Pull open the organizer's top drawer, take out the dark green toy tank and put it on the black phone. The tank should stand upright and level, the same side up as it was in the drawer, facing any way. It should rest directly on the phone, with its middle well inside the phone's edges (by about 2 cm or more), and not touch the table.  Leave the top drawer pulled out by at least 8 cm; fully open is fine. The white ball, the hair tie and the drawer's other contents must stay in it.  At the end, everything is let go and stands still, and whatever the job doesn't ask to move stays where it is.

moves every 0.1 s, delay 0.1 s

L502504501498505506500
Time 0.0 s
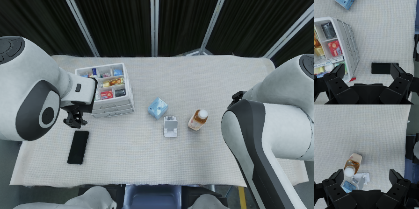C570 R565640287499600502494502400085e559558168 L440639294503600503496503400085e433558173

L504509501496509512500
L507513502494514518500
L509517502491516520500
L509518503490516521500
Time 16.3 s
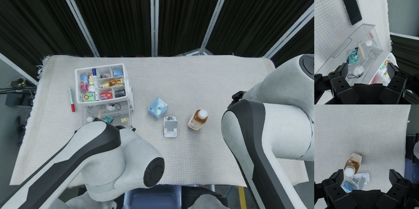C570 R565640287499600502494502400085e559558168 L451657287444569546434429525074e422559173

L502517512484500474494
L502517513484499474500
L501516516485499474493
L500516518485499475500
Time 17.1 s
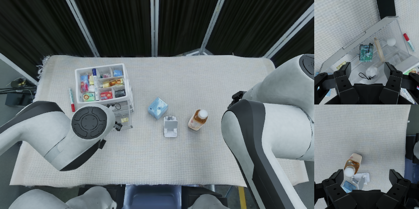C570 R565640287499600502494502400085e559558168 L449665294483594528411473536063e413559179

L503510513491500490500e495490533
L504509512492500491493e494491532
L506508511492500491493
L505508512491500490495
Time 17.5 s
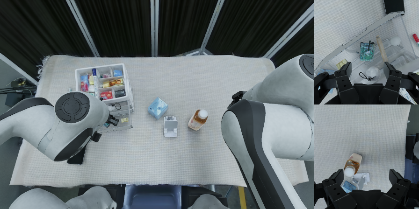C570 R565640287499600502494502400085e559558168 L449667297493597522408485537058e411558184

L503508513491500490500
L502508514491500490500
L502507512493500493500
L503506509495500496500
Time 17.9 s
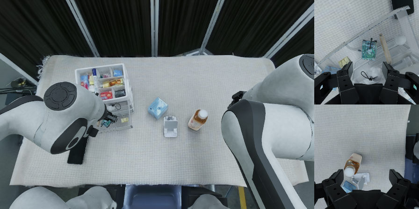C570 R565640287499600502494502400085e559558168 L449668299503599517407496537055e409557188

L504505507496500498500
L504504505497501499500
L504504505497501499500
L503504505497500499500
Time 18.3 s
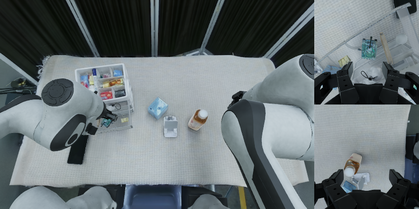C570 R565640287499600502494502400085e559558168 L449668300505599515407498538055e409557190

L502503505
L501503504
L500502503
L500501501
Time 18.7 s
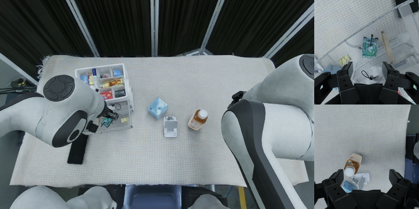C570 R565640287499600502494502400085e559558168 L450669301505599513407500538055e409556193

hold
hold
L500498498
L500498498
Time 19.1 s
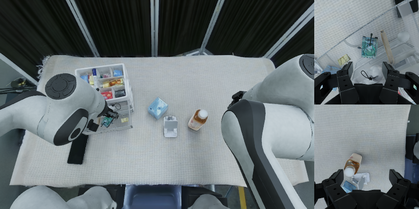C570 R565640287499600502494502400085e559558168 L449670301505599512407500538055e410555194

L500498498
L500498498
L500498498
L500499498
L500499498
L500500498
L500501497
L500501497
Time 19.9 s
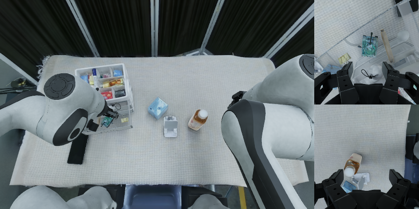C570 R565640287499600502494502400085e559558168 L450669302505599513407500538055e410555194

L499501498
L499501498
hold
hold
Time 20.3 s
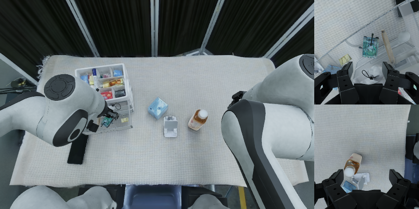C570 R565640287499600502494502400085e559558168 L450669301506599513407500538055e410555193

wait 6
L499508498500497500500
L498515496500493500500
L498521496500492500500
L499524498501491500500
L499523500501493501500
L499521503501494502500
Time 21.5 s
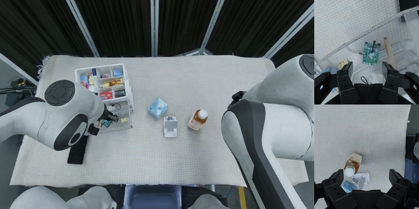C570 R565640287499600502494502400085e559558168 L449674298506599512405502533055e411555193

L499518505501496502500
L499516506501497502500
L499515506501498502500
L499512506501498502500
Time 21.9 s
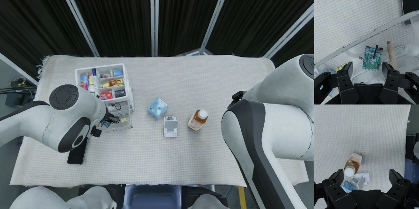C570 R565640287499600502494502400085e559558168 L449678298506599512405502531055e413554196

L499512506
L499513506
L499511505
L500509505
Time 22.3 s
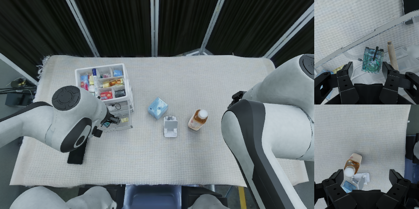C570 R565640287499600502494502400085e559558168 L449680298505599512405501530055e414553198

L500507505501498501460
L500505506501498501460
L500505506501498501460
L500505505501498501460
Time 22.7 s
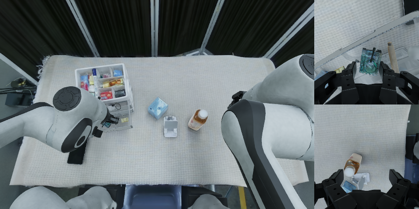C570 R565640287499600502494502400085e559558168 L449681298505599512405501530039e415553199

L500505504501499501465
L501505503500499501466
L501505501499499501466
L501505500
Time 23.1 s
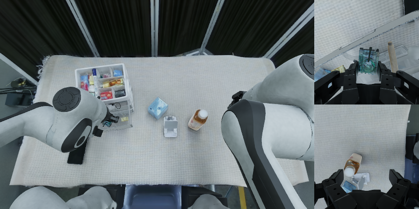C570 R565640287499600502494502400085e559558168 L449681299505599514404501529034e415553200

L501505499
L501505499
L501505499
L501505499
L501505499
L501505499
L501505499
L501505499
L501505499
L501505499
L501505499
L501494500
L500484500
L500470500
L501455500
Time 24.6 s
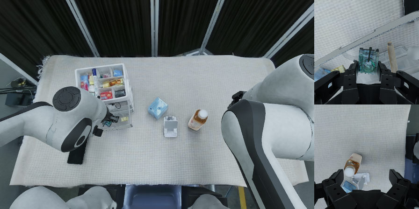C570 R565640287499600502494502400085e559558168 L448680300505599514404501528034e415553199

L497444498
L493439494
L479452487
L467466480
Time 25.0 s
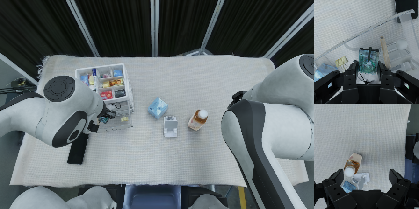C570 R565640287499600502494502400085e559558168 L447668300503599513404499528034e410556191

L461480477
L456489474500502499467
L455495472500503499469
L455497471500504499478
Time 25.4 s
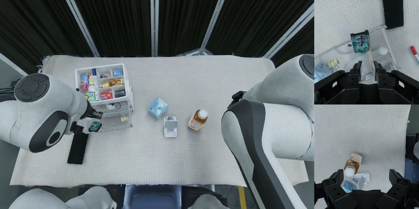C570 R565640287499600502494502400085e559558168 L436663297502599513403499525017e407561179

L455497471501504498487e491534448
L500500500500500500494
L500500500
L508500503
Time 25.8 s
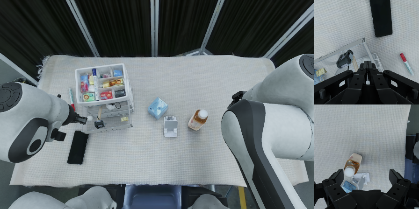C570 R565640287499600502494502400085e559558168 L425663292503599514403500525001e406566171

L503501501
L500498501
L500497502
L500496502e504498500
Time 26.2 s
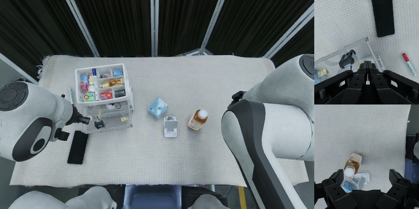C570 R565640287499600502494502400085e559558168 L427664292503599512403499525001e405565173

L500496502
L503497502494496501514
L506497502487491501506
L509498502481488501511
L511499503477486501500
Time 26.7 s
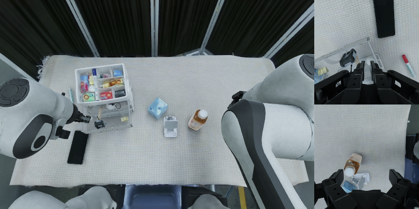C570 R565640287499600502494502400085e559558168 L427663292503600509402501521011e406563176

L512499504476486501513
L512499504475485502508
L511499504475485502513
L511499504475485501508
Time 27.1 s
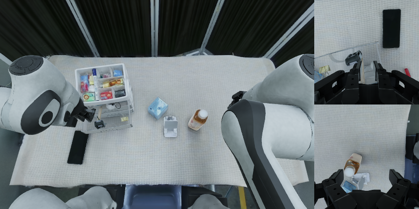C570 R565640287499600502494502400085e559558168 L431663293503599489400504506024e410556190

L511499504475485501513
L511498503475485500508
L507498503481489500505
L507497503482490500507
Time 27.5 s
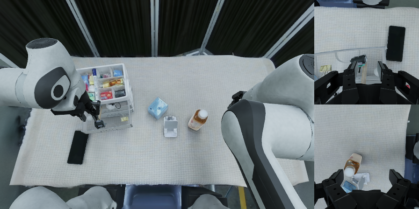C570 R565640287499600502494502400085e559558168 L434664294505595468400503491038e418552205

L509496502481489499507
L509495501484490499506
L510495502483489499508
L511494502482489499508
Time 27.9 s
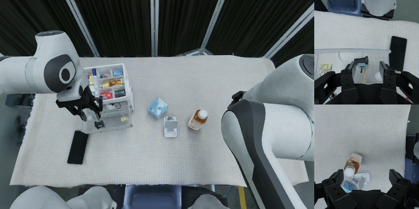C570 R565640287499600502494502400085e559558168 L435664294509589456402500480046e425550217

L510494501483490498505
L507495502488494498500
L505495502492497498500
L505494500495498498500
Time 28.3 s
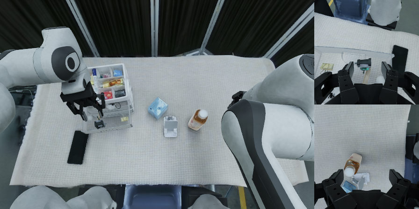C570 R565640287499600502494502400085e559558168 L437665295512583446404496472052e431551225

L505492499497499497500
L505491498497499496500
L504493498498499497500
L502496499
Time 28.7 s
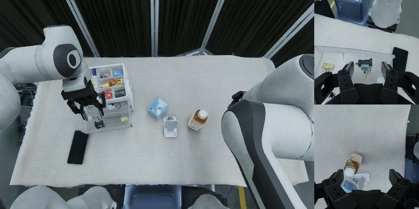C570 R565640287499600502494502400085e559558168 L438663295514582444404496471052e432551227

L501499499
hold
hold
hold
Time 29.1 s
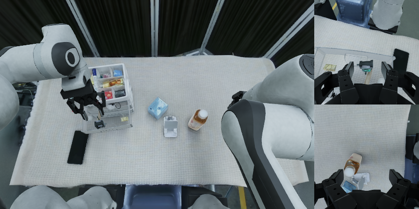C570 R565640287499600502494502400085e559558168 L438663295515581443405497470052e432551227

hold
hold
L501509497502501499500
L502516494503502500500
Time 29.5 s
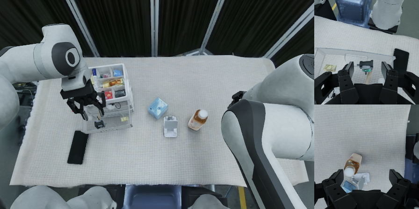C570 R565640287499600502494502400085e559558168 L438663295515581443404497471052e432551227

L503523493504502500500
L503526493504501500500
L503524493504501500500
L502521495504501500500
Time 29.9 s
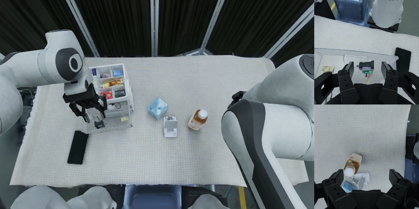C570 R565640287499600502494502400085e559558168 L439667293514581444404498472052e432551227

L502518497503501500500
L502516498503500500500
L502516498
L502513499
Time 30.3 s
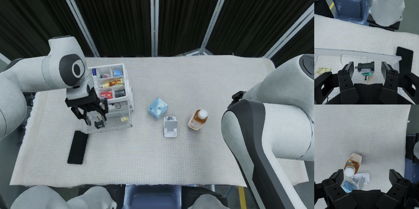C570 R565640287499600502494502400085e559558168 L439671291514582444404498473052e433551227

L502513499
L502513500
L502511500
L502510500
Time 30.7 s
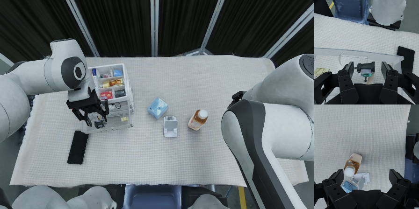C570 R565640287499600502494502400085e559558168 L439673291514582444404498473052e433552228

L502508501503500500460
L502507501503500500460
L502506501503500500460
L502505501502500500460
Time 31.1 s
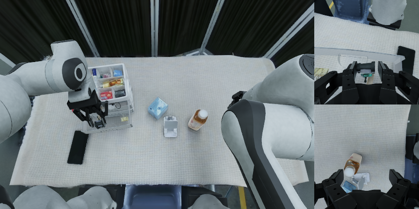C570 R565640287499600502494502400085e559558168 L439674291514582445404498473037e433552228

L502505501502500500467
L502505501502500500467
L502505501502500500467
L502505501
L502505501
L502505501
L502505501
L502505501
L502505501
L502505501
L502505501
L502505501
L502505501
L502505501
L502505501
L501496501
L501487502
L499471504502499502490
L498455505501497503490
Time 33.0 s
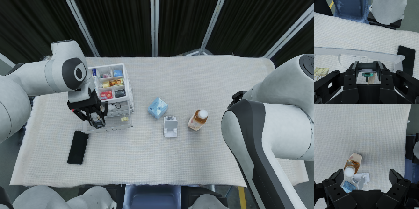C570 R565640287499600502494502400085e559558168 L439674291515582445404499473033e433551228

L495443504498491509490
L491438503496486515490
L477451495494482520490
L464467488493480522490
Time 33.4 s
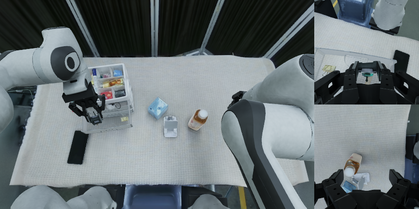C570 R565640287499600502494502400085e559558168 L439661293514582445406493466033e430551224

L468482487495485517490
L463489483494484517490
L459491480494483518490
L466492482495486515490
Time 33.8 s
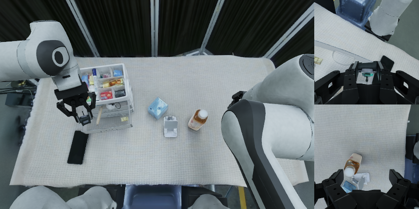C570 R565640287499600502494502400085e559558168 L430657290510581442415477453033e428551221

L463493481495484516490
L460493478494483517490
L466493481495486515490
L463493479495484516490
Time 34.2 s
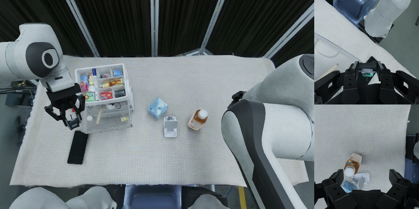C570 R565640287499600502494502400085e559558168 L420656286508579439426463443033e427551221

L460493478495483518490
L467493481495486515490
L466494480495484516490
L464495479494482518490
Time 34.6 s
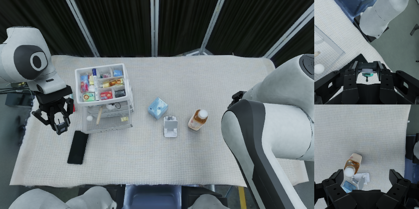C570 R565640287499600502494502400085e559558168 L411656282507577436440452436033e426551220

L464498479493480521490
L466501480492479522490
L471505483491478523490
L475508485490478523490
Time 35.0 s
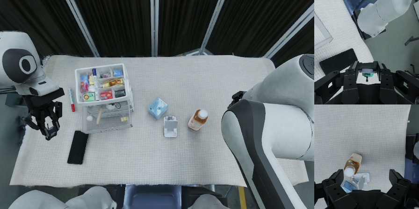C570 R565640287499600502494502400085e559558168 L402656278507574434461441429033e425551220

L479510487490478524490
L480512489490479524490
L483513492490479524490
L484514494490479524490
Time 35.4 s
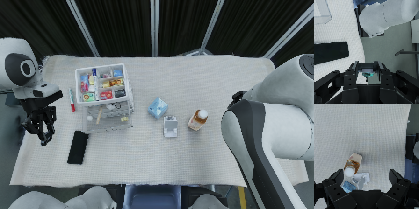C570 R565640287499600502494502400085e559558168 L398660274508570429488430430033e427551225

L486516496491478524490
L488517499492477523490
L491518501492477523490
L492518502492477523490
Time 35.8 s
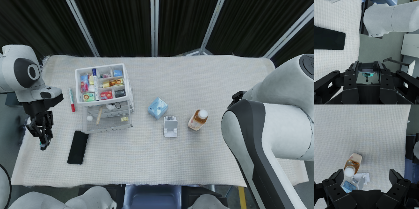C570 R565640287499600502494502400085e559558168 L396665271509565424516424437033e429553233

L493519502492477523490
L493519502492477523490
L494520502492477523490
L494520502492477523490
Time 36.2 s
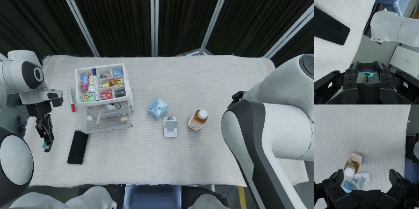C570 R565640287499600502494502400085e559558168 L395670271513561422543426449033e432556241

L494520503492477523490
L494520503491478523490
L494520503491478523490
L495521503491478523490e503517529
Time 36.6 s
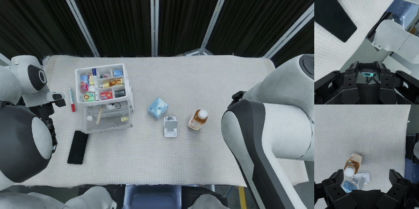C570 R565640287499600502494502400085e559558168 L396676270518558421566433466033e435559249

L496522503491478523490e503518528
L497523502491477523490
L499524503492477523490
L501525503491478523490
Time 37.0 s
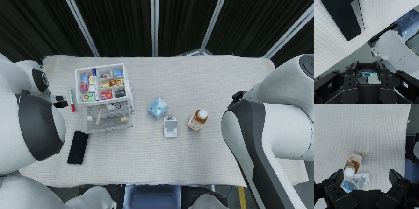C570 R565640287499600502494502400085e559558168 L396683270524556420583446487033e436564256

L502525504491478523490
L503526504491478523490
L505527504491478522490
L506528503491478522490
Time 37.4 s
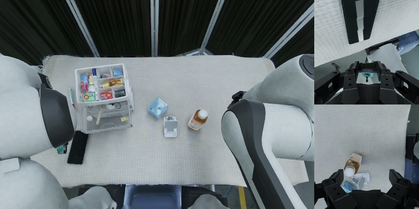C570 R565640287499600502494502400085e559558168 L398690270530555422593463509033e438568262

L506527503491480521490
L505525503492482519490
L505521503493485517490
L503514504494490513490
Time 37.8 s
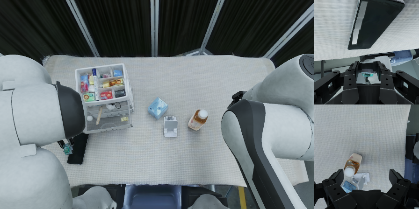C570 R565640287499600502494502400085e559558168 L401698270535555424594481529033e440573267

L503512504495492511490
L504510504496492510490
L504510504496492509490
L504510504496492509490
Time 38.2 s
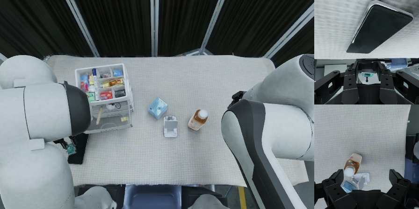C570 R565640287499600502494502400085e559558168 L402701270537556425592490538033e441576270

L504511503496493509490
L504511503496493509490
L503509503496495508490
L502506502497496506490
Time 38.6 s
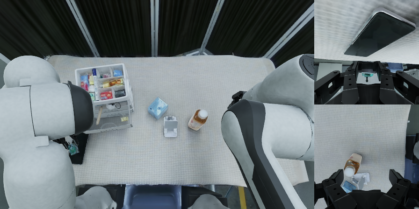C570 R565640287499600502494502400085e559558168 L403704270538556427590496544033e442577271

L501503502498498504490
L501502503498498504490
L501501503498499503490
L501501503498499503490
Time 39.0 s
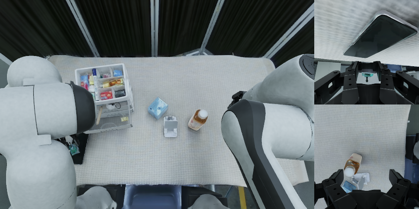C570 R565640287499600502494502400085e559558168 L403704270538556427589499546033e442578272

L501501503
L501501502
hold
hold
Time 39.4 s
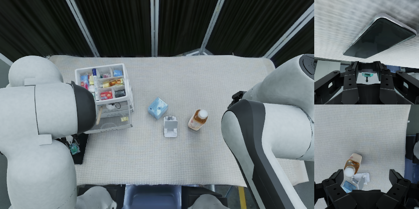C570 R565640287499600502494502400085e559558168 L403705271538556426589501546033e443578272

hold
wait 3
L500504499
L499508499
L499510499
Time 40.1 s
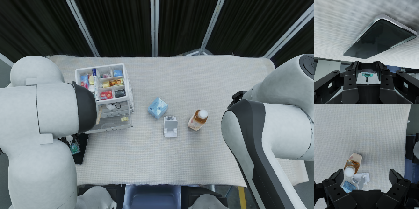C570 R565640287499600502494502400085e559558168 L403705271537556426589502546033e443579272

L499512500
L498513500
L497513501
L497511501
